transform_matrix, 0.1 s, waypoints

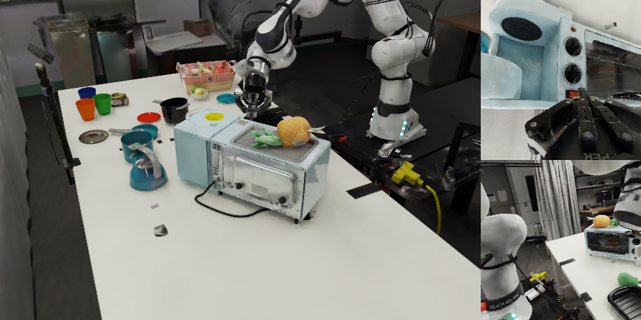R 600 -104 186, 58 64 -50, -75 66 -3, 0. Camera 1343 932 811, -48 -71 -52, -83 56 0
matrix: -0.310 -0.750 0.584 0.600 -0.387 0.661 0.643 -0.104 -0.868 -0.027 -0.495 0.186; gripper: 0.000

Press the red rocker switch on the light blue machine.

matrix: -0.328 -0.756 0.566 0.572 -0.378 0.655 0.655 -0.120 -0.865 0.001 -0.501 0.207; gripper: 0.040
